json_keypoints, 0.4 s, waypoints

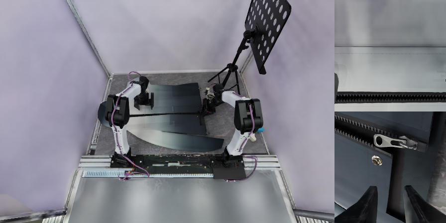R 315 -189 44, 10 50 -86, 5 -87 -50, 22. L 377 217 39, 15 1 -99, 4 -100 -1, 87. Camera -174 23 944, 50 3 -87, 1 -100 -3
{"right": {"points": [303.3, -248.7, 147.0, 314.5, -170.4, 54.4, 316.4, -206.8, 33.4]}, "left": {"points": [359.2, 215.6, 158.0, 379.7, 164.0, 39.0, 375.0, 270.8, 39.8]}}

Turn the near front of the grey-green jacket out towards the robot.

{"right": {"points": [295.3, -247.7, 139.9, 302.6, -165.7, 50.0, 303.8, -201.6, 27.4]}, "left": {"points": [358.8, 216.4, 160.0, 379.2, 164.3, 41.1, 374.4, 271.2, 41.6]}}
